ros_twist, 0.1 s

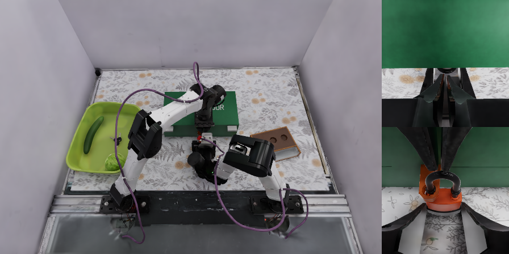R 277 -20 20, 98 0 -21, 0 -100 1, 48. L 293 -16 104, 17 0 -99, 0 -100 0, 4. Camera -209 11 972, 51 3 -86, 1 -100 -3

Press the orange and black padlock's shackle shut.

right_twist: {linear: {x: 0.000, y: 0.000, z: 0.000}, angular: {x: 0.00, y: 0.00, z: 0.00}}
right_gripper: {position: 0.002}
left_twist: {linear: {x: 0.000, y: -0.002, z: -0.021}, angular: {x: 0.00, y: 0.00, z: 0.00}}
left_gripper: {position: 0.004}
